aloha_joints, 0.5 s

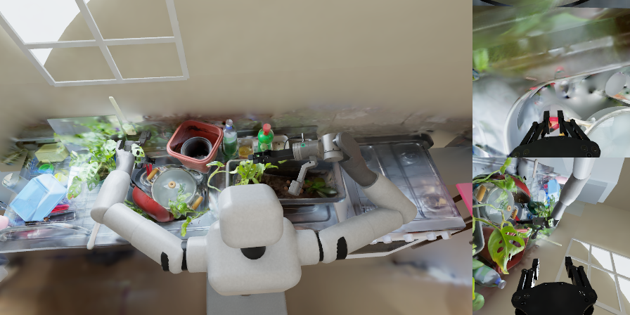R joints 66 70 -37 -123 14 -37 47, 295 -33 439, 11 93 -36, -22 38 90, 46. L joints -84 56 105 -57 -86 53 -12, 541 463 27, 31 -3 -95, -15 -99 -2, 14. Camera -160 48 1242, 50 -2 -87, -6 -100 -1
[-1.464, 0.974, 1.835, -1.000, -1.495, 0.917, -0.214, 0.19, 1.154, 1.215, -0.646, -2.155, 0.247, -0.638, 0.818, 0.63]

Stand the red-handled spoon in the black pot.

[-1.466, 0.954, 1.710, -0.958, -1.790, 1.037, 0.144, 0.09, 1.154, 1.215, -0.646, -2.155, 0.247, -0.638, 0.818, 0.64]
